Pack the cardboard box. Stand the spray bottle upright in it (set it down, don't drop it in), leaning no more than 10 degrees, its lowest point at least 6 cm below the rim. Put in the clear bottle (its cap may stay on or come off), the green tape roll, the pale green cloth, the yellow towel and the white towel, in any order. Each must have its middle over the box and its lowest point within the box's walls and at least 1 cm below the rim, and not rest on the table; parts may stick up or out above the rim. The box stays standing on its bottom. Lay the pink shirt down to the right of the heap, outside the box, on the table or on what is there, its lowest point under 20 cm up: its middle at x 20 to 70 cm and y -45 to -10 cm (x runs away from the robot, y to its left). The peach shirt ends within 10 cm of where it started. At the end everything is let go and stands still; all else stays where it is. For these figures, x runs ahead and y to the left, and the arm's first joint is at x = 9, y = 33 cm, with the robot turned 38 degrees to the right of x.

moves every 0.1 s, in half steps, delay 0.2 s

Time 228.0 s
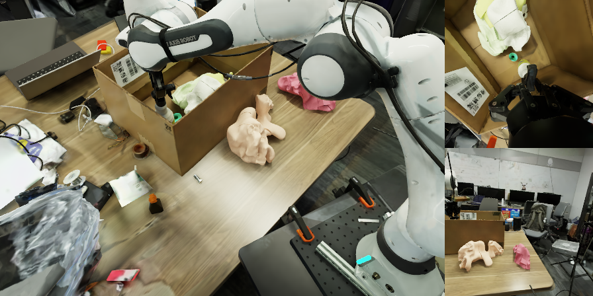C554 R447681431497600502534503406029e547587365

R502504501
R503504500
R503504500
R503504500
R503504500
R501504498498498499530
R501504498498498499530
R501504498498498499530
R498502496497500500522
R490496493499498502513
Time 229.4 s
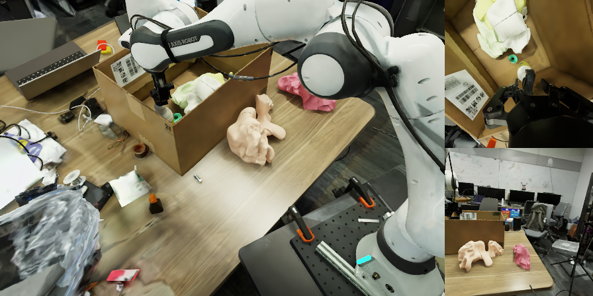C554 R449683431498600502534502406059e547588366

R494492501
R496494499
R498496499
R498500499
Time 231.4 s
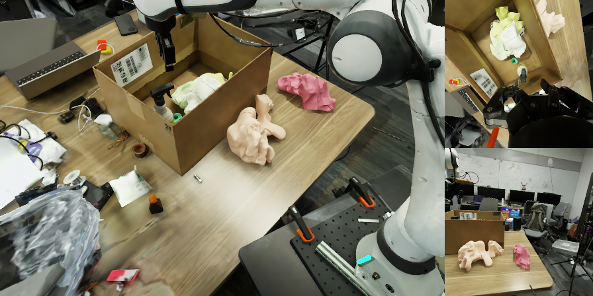C554 R457652432498600502534502406059e556575361

R503500500
hold
R494502501
R494502501
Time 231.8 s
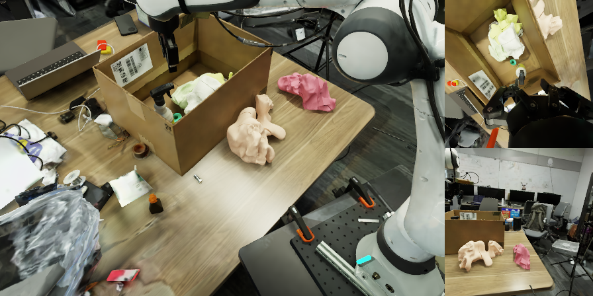C554 R459651432498600501534502406059e557574361

R496502502
R496500502
hold
hold
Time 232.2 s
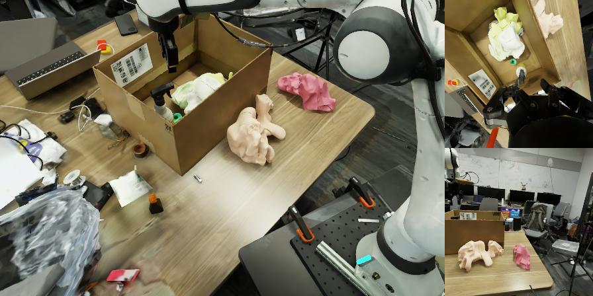C554 R459652431498600501534502406059e557574360

hold
hold
hold
hold
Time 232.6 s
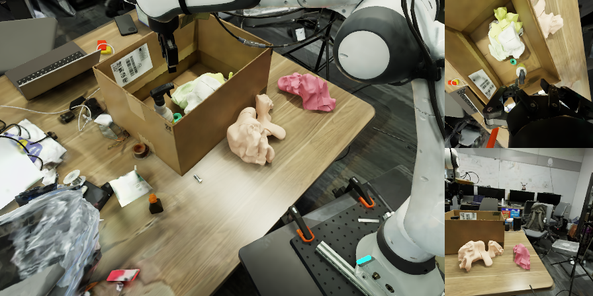C554 R458652431498600501534502406059e557574360

hold
hold
hold
hold
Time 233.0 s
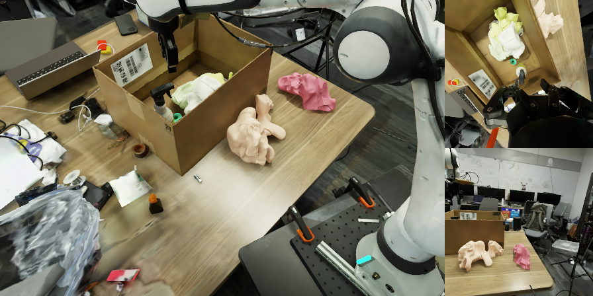C554 R458652431498600501534502406059e557574360

hold
hold
hold
hold
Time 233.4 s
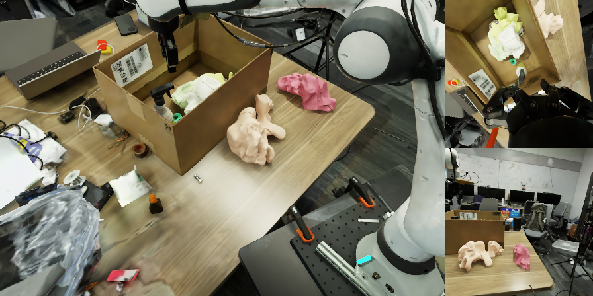C554 R458652431498600502534502406059e557574360

done
